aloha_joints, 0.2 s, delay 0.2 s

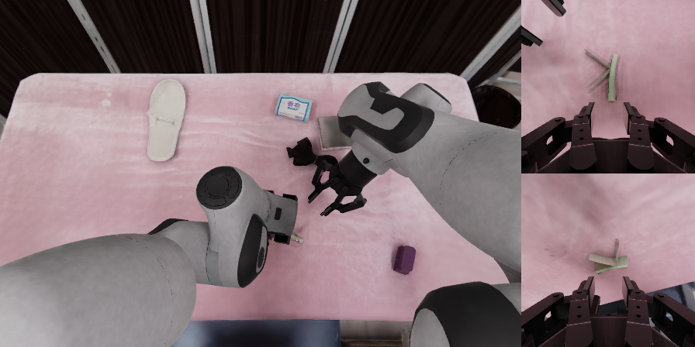R joints 12 21 -13 -123 36 110 -28, 451 -153 106, -40 50 -77, -70 -71 -10, 33. L joints -22 10 -14 -146 -33 166 51, 397 -38 83, 6 -26 -96, -98 17 -11, 33. Camera 217 -14 849, 38 0 -93, 4 -100 1
[-0.388, 0.178, -0.244, -2.556, -0.580, 2.898, 0.898, 0.39, 0.202, 0.361, -0.228, -2.147, 0.629, 1.921, -0.480, 0.39]

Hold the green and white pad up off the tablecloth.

[-0.393, 0.208, -0.250, -2.544, -0.589, 2.919, 0.901, 0.39, 0.206, 0.366, -0.223, -2.161, 0.636, 1.938, -0.486, 0.39]
